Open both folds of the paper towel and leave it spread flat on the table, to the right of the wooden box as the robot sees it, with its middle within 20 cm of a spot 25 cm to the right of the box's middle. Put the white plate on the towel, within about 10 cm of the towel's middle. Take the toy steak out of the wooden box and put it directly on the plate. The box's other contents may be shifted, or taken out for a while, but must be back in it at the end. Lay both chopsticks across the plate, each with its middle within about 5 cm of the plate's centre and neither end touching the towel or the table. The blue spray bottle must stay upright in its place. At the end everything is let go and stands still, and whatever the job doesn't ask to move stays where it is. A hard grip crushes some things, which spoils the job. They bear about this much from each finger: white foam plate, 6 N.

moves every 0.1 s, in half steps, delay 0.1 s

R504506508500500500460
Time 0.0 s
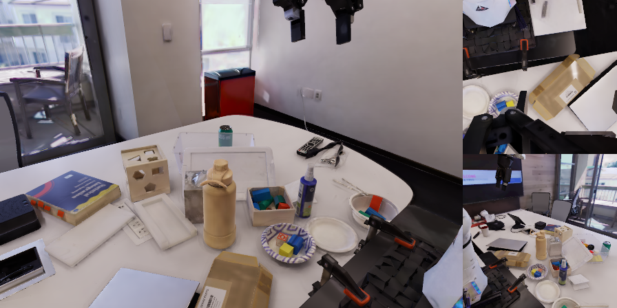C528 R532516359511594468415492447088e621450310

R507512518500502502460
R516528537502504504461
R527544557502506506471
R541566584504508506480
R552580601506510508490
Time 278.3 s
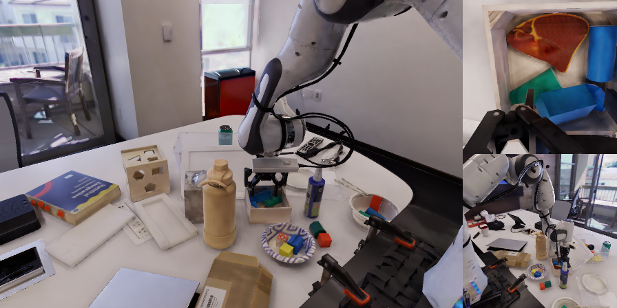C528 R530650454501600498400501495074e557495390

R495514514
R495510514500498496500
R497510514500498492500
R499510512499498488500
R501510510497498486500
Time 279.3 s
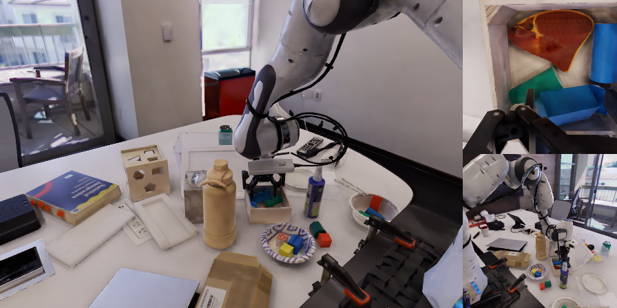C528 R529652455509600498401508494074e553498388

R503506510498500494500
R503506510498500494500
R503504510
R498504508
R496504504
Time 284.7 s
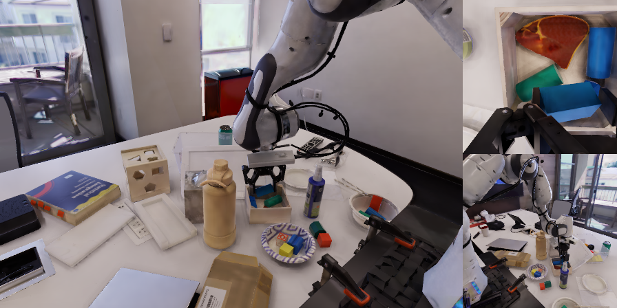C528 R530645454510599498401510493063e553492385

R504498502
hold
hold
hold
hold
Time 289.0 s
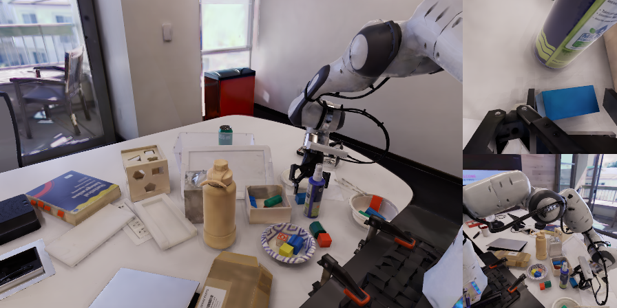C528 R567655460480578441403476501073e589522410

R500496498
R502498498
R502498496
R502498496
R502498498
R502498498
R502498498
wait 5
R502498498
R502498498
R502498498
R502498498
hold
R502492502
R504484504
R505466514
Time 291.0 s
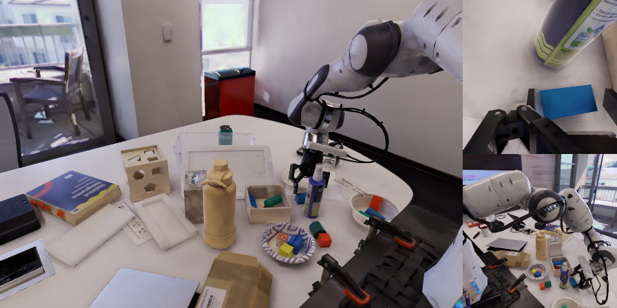C528 R566654460480578441403476500073e589522410

R507452522
R493434526506508496460
R482424529512516491460
R449418521521530483460
R420418510529542476460
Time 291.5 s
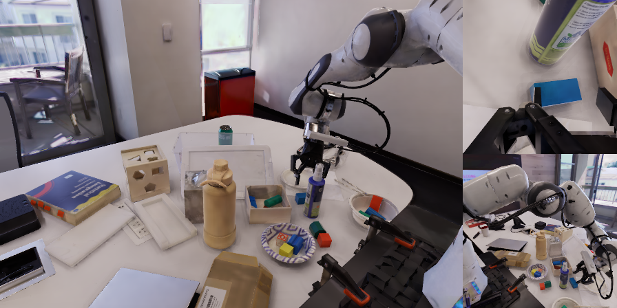C528 R566645465480580444403477503056e588515409

R397428490536558468460
R390438472538570464460
R403458451538584460468
R422476438536594462478
R446496429532602462487
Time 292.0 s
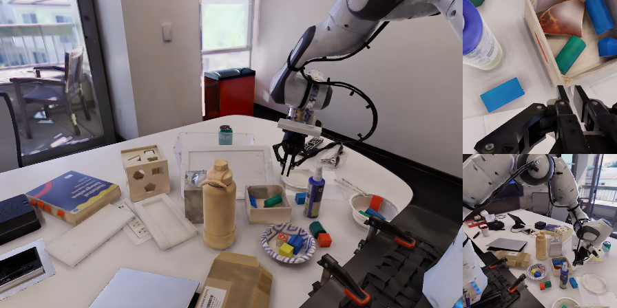C528 R544635465481595474409493541004e574492397

R462510428530608464500
R478522431526610468500
R484530435522610471500
R497540446517598477500
R504548458515588481500
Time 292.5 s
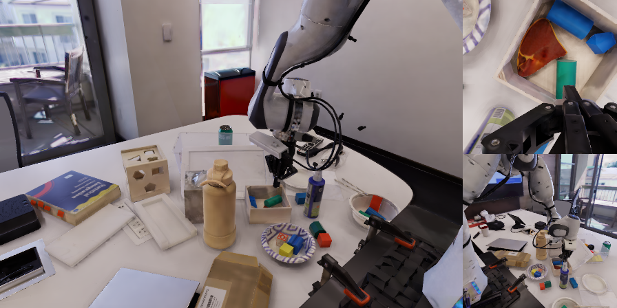C528 R539639452492600496448500585000e559484385

R505554480511566487500
R506560496508548492500
R502552508506528496500
R499544516506518500500
R491530523506510502500
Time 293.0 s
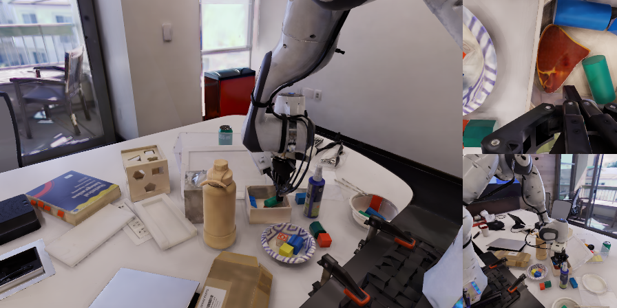C528 R541646444500600501480499598000e550487380

R481522525504506504500
R477518523504504504500
R475516523504504504500
R477516521504504504500
R477516521504504504500
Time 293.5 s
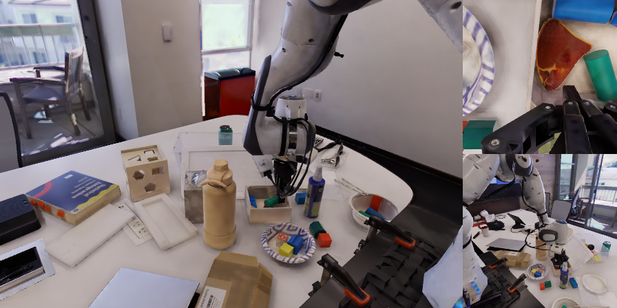C528 R542647444501600502482498598000e550489380

R481516517
R487514513
R494510508
R498504504
hold
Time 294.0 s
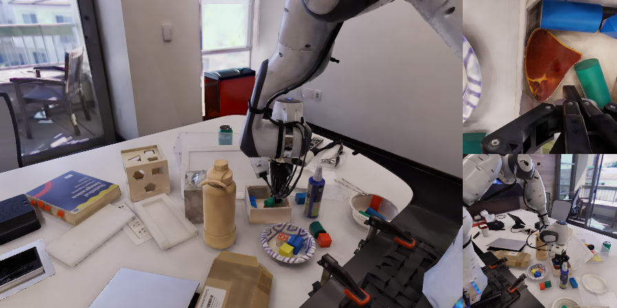C528 R540650447500600503483497599000e549492382

R500496498
R500494496
R500494496
R500494496
R502494496
R502494496
R502494496
R502494496
R500498496
R500502496
R500512494
R500522494
R502530494
R504540496
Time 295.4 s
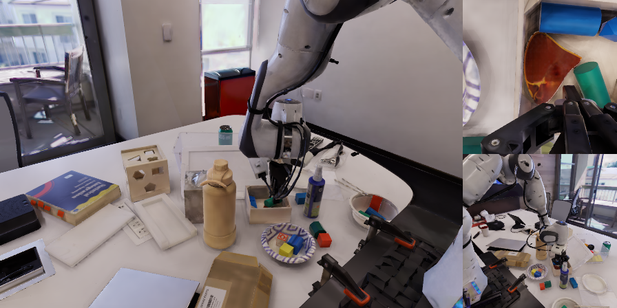C528 R539650447499600503484497599000e549492382

R506540500
R504538502
R501530510
R497524516
R493520522
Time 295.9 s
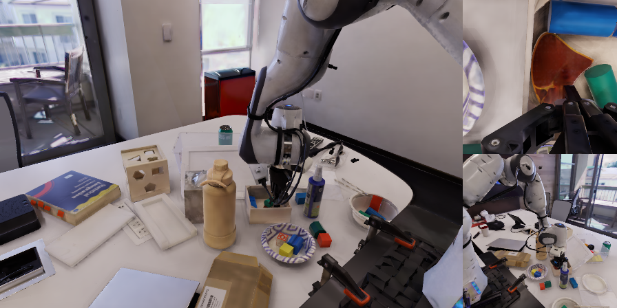C528 R539654445499600503484497599000e549494383

R493518526
R491520527
R494522528498500498500
R495522524
R497522520
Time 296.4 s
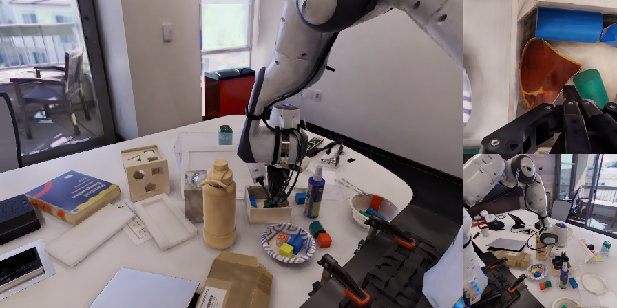C528 R537654448498600504484495599000e548496383

R501520514
R501520510
R502518506
R502518506
R504518506
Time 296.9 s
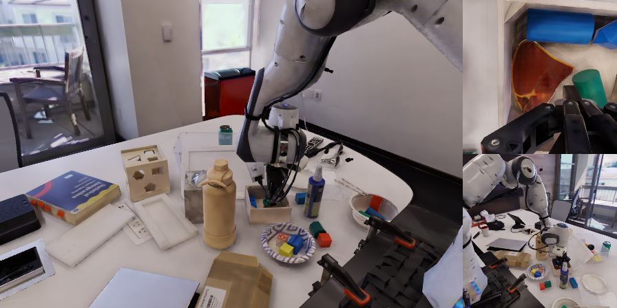C528 R537654450498600504484495599000e548497384

R504516504
R504514506
R502512504
R498506502
hold
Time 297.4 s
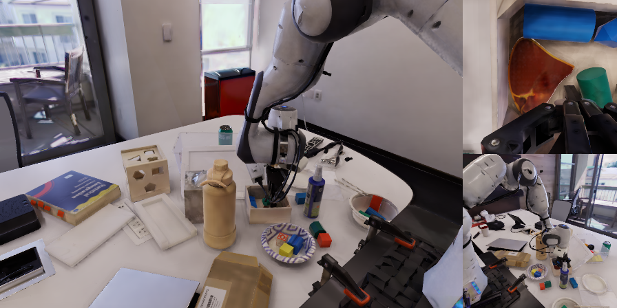C528 R537656450499600503484497599000e548499384

hold
R500498496
R500498496
R502498496
R502498496
R502498496
R502498496
R502498496
R502498496
R500498498500504502500
R500498500
R496498506500508502500
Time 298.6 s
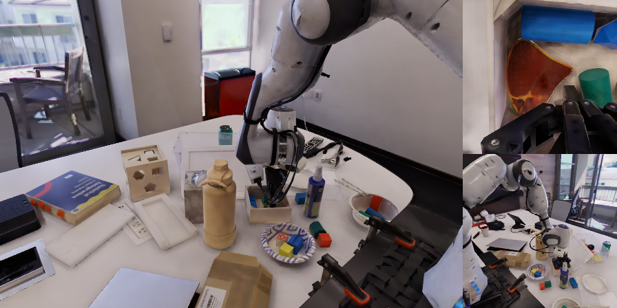C528 R537657451500600503484497599000e547500384

R495498510500510502500
R495498512500510502500
R493498514500508502500
R493498514
R493500514
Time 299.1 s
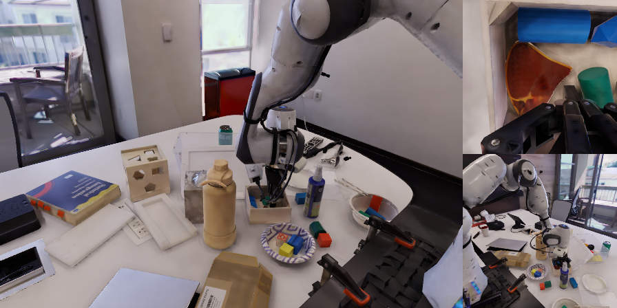C528 R537657451500600502489498599000e547500384

R495492512
R495482510500502500500
R496476508
R496468504498500500500
R494472502
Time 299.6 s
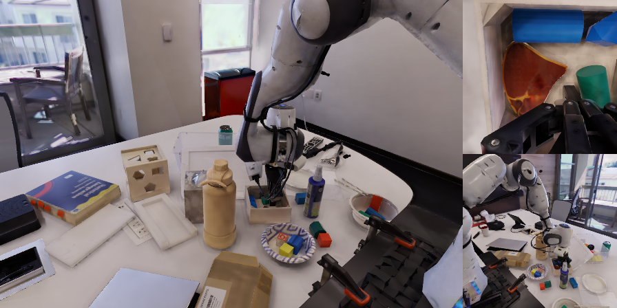C528 R537656452500600502490498599000e547499384

R496476500
R498484492
R499488486498500498500
R498490472496498498500
R496490460494498496500
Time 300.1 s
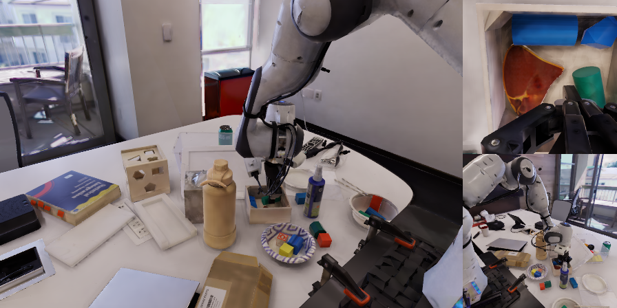C528 R536654452499600501490499599000e547498383

R495488452492498496500
R495488448492496496500
R498486456494496498500
R500484466494498498500
R503484478
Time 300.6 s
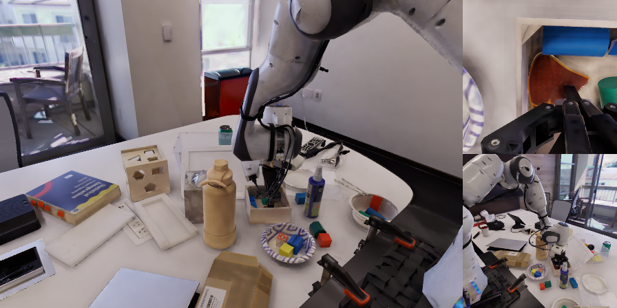C528 R534655444500600496488504599000e545497381

R503484486
R504484492
R504486494
R504486494
R504486496
R504488496
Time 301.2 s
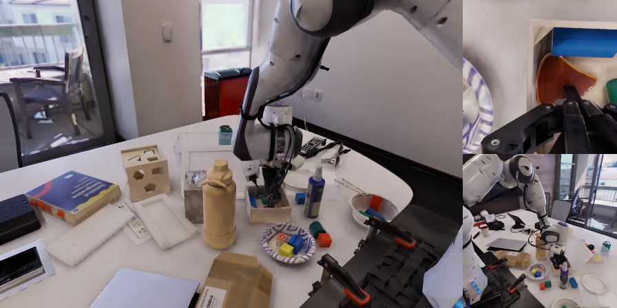C528 R534654443500600494488506599000e545496381

R502490498
R502494498
hold
hold
hold
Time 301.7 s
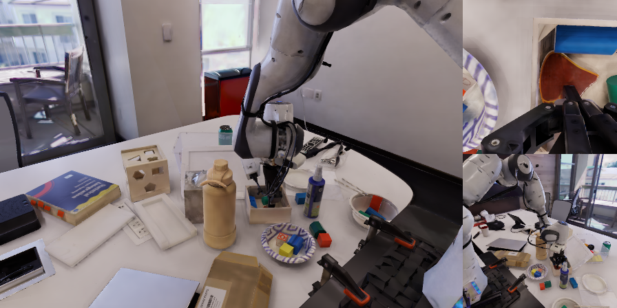C528 R535652442501600494488506599000e546494380

hold
R500502504
R500502504
R500504502
R498504502
R498504502
R498504502
R498504508502492502500
R499504514502486504500
R497506526504470508500
R498506540507456512500
R496510544507454514500
R497514546507458514500
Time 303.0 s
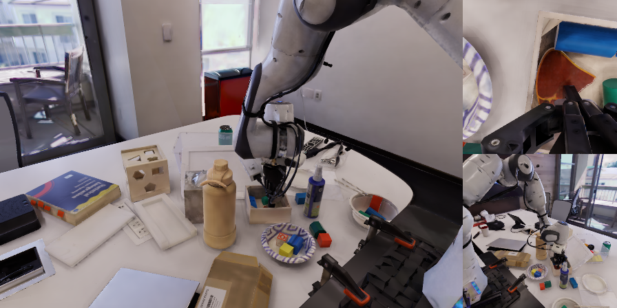C528 R535652444500600495475504597000e547494381

R496518536505470510500
R493522526504480508500
R491522519504488506500
R491524513504492504500
R491522515502494504500
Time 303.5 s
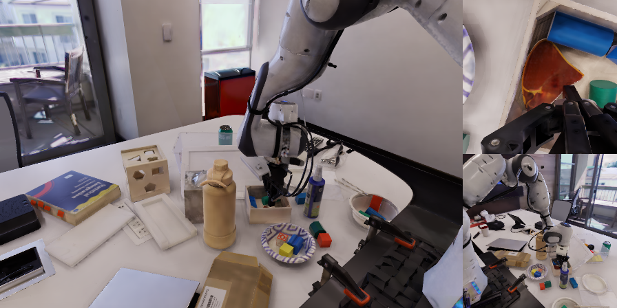C528 R535653447497600496463502593000e551495385

R491518517502494504500
R489516521502498504500
R487514523502502504500
R485514523502508504500
R485514521502514502500
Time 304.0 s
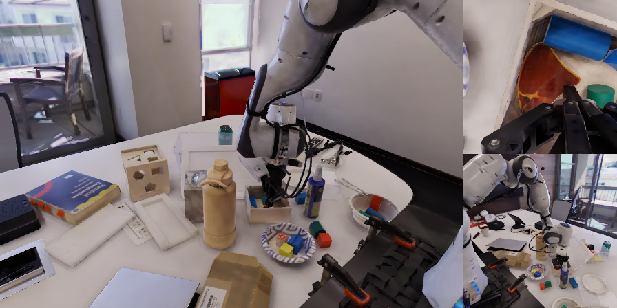C528 R534654448496600497462501593000e551496386

R485514521502520502500
R485514519500522502500
R483514517500524502500
R483512517500524502500
R483512515500522502500
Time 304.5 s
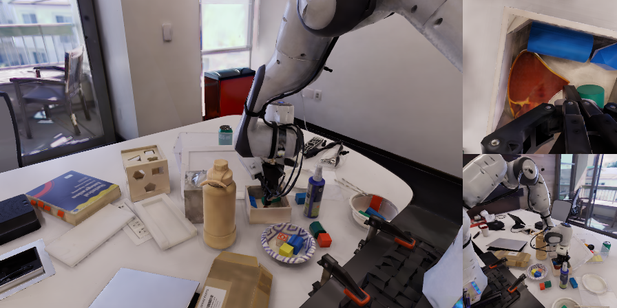C528 R532654451496600498473500596000e550498386

R485512513500518502500
R489512511500512502500
R492514508498508502500
R494514506
R496512506
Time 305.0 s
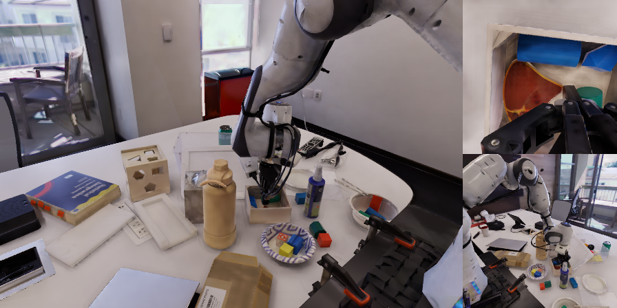C528 R531655451496600499480500598000e549499385

R496504506
R496494504
R498486500
R500478496
R501480490
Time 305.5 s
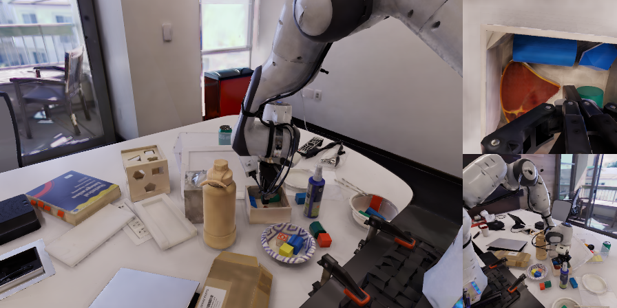C528 R531655452495600499482500598000e548499385

R503482484
R510484469496498500500
R518484457494498500500
R521484447492496498500
R523482443490496501500
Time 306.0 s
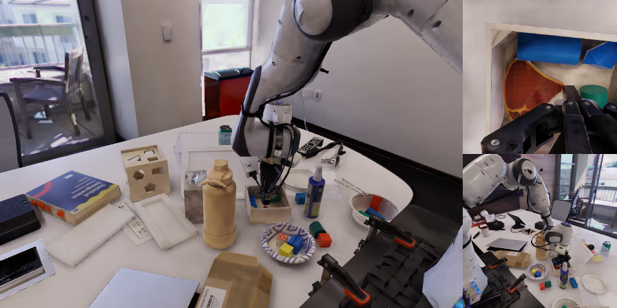C528 R531655451496600498482501598000e548498385

R519480449492496500500
R516480455492496502500
R510480465494496502500
R505480474496494504500
R501480480498494504500
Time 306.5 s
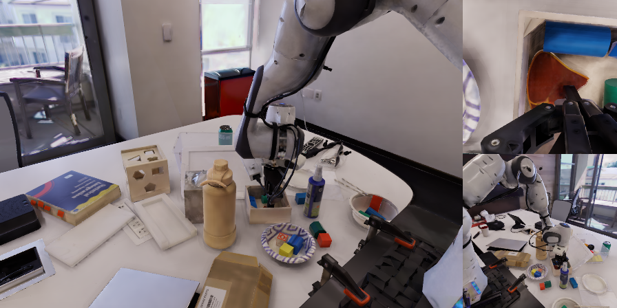C528 R534655445497600495483505598000e548497384

R501482482498494504500
R499482482498496504500
R499482484498496504500
R499484486
R500488492
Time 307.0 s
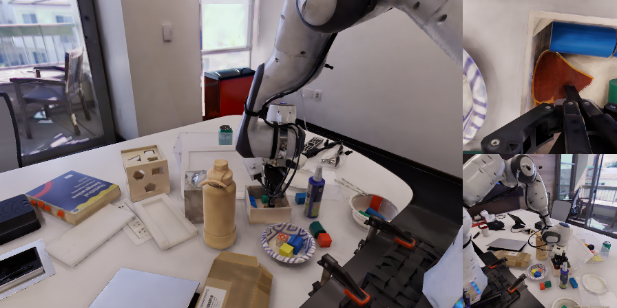C528 R534653443497600494481505598000e549495383

R502492496
hold
R502502504
R502504504
R500506504
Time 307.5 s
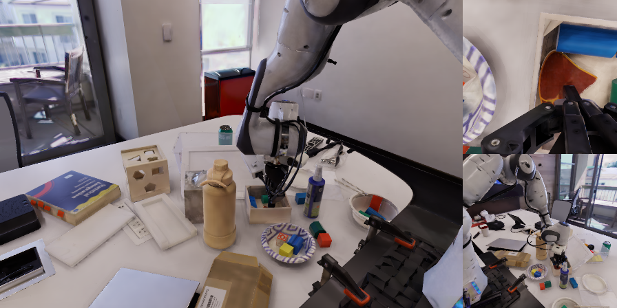C528 R535652442496600493480506598000e550493383

R500504504
R498504504
R498504504
R498504504
R498504504
R500504504
R500504504
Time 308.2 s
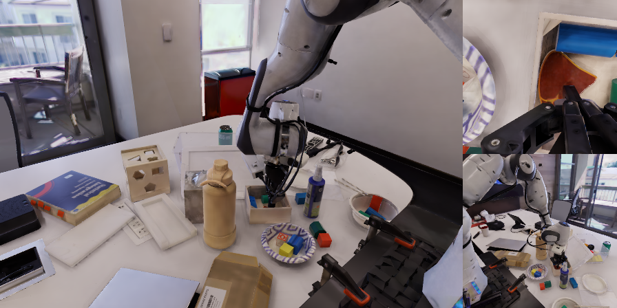C528 R535652442495600493480506598000e550493383

R500504504
R498508502
R498512500
R496518496
R492524494
R492526496
R494524500
R496522504
R496520506
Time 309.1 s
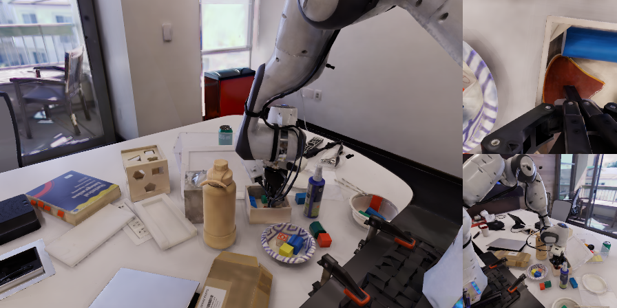C528 R534655441496600493480506598000e549495383

R496516506
R496514506
R496514506
R496514506
R496514508
R497514510
R497514514
R497514518
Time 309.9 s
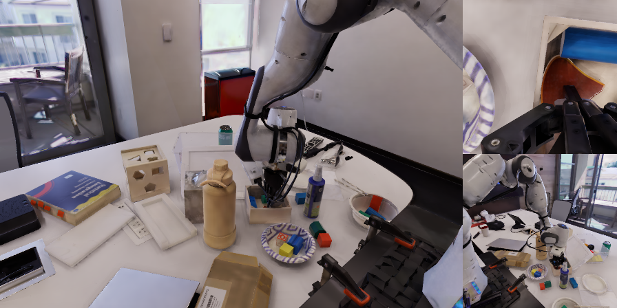C528 R534656442496600494480505598000e549496384

R497514518
R499514518
R499514518
R501514518
R501514518
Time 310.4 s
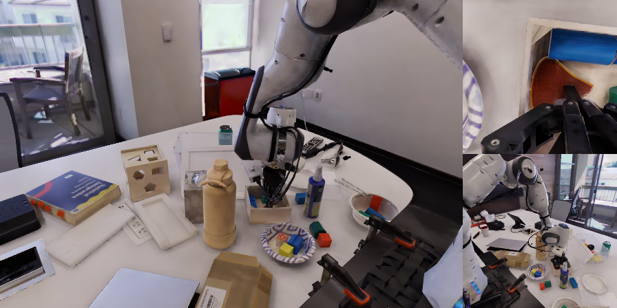C528 R533656444495600495481504598000e549497385

R503514518
R503514514
R505514512
R506512508
R506512504496500496500
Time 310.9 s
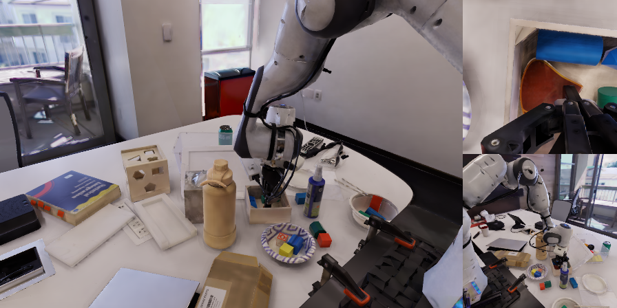C528 R532656447494600496481503598000e549498385

R506512502496500496500
R508512500496500496500
R508512500496500496500
R508512500496500496500
R508512500
R508512500
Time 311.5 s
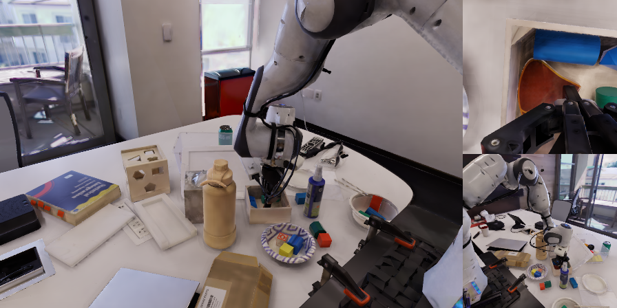C528 R532656448494600495481504598000e549498385

R508512500
R508512500
R508512500
R508512500
R508512500
R508512500
R508512500
R508504500
R508498500
R508490500
R508482498
R508484500496504496500
R508484502496508498500
R511486509496516498500
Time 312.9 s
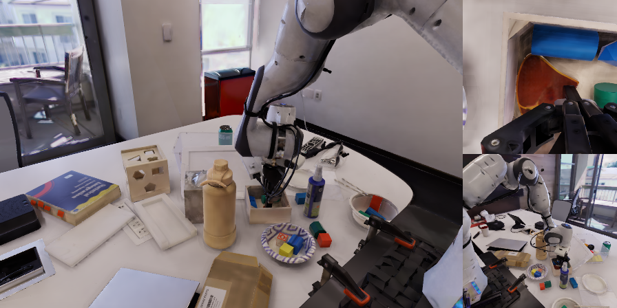C528 R533656448495600495481504598000e549498386

R513490515496524500500
R513496515496526502500
R511502515496524502500
R507508510496518502500
R500514504496512502500
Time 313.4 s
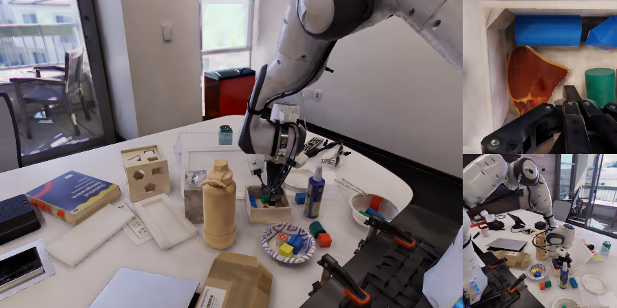C528 R536656451494600495492504600000e550499387

R494512500496508502500
R492510496498506502500
R488504495498506502500
R488498495498506502500
R488496493498506502500
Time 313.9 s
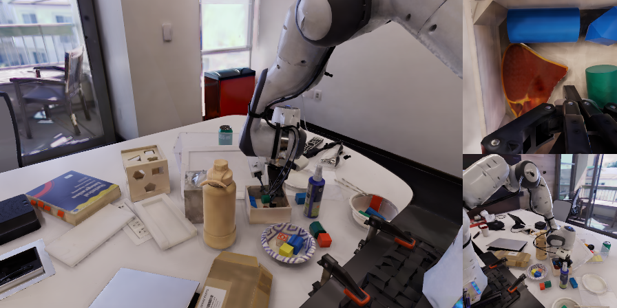C528 R537658451494600495494505600000e550501388

R487494491498506502500
R487494489
R485494489
R483494489
R481494489
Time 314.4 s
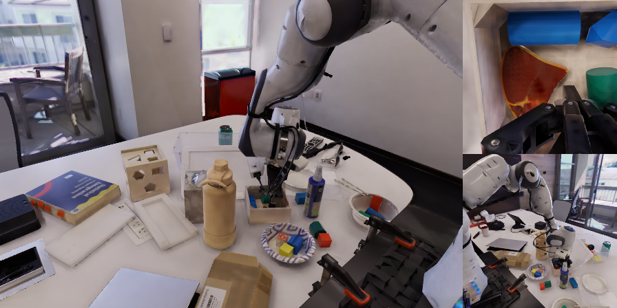C528 R536658451494600495494505600000e550501388

R477494489
R475494491
R477494491
R480494493
R484494493
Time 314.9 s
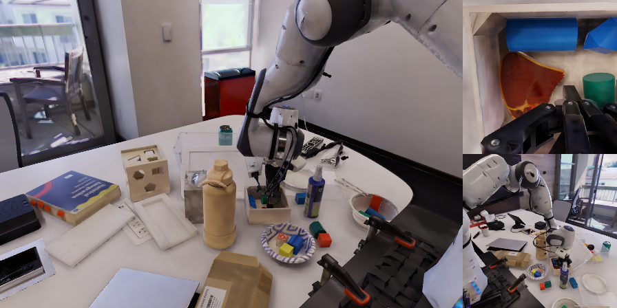C528 R534658451493600495494505600000e550501388

R488494493
R490496493
R492496492
R492496492
R496496492
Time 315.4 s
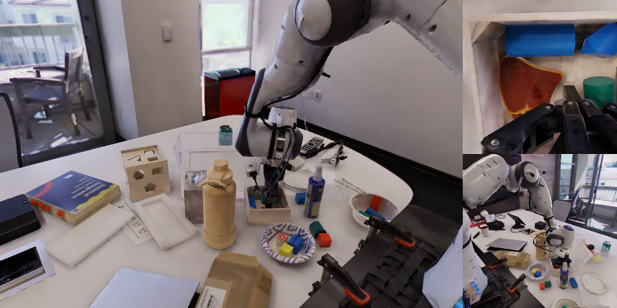C528 R533658451493600495496505600000e550501387

R500496494
R502496498
R504496500
R504496500
R504496500
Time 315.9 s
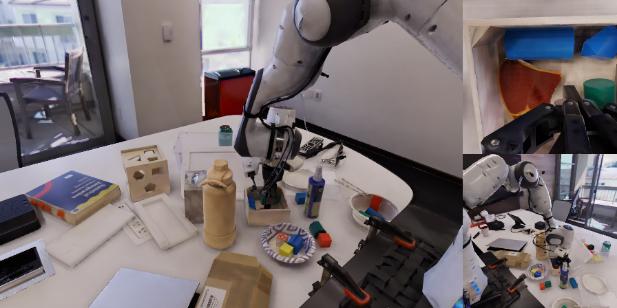C528 R532658450493600494496506600000e549501387

R502496500
hold
hold
hold
hold
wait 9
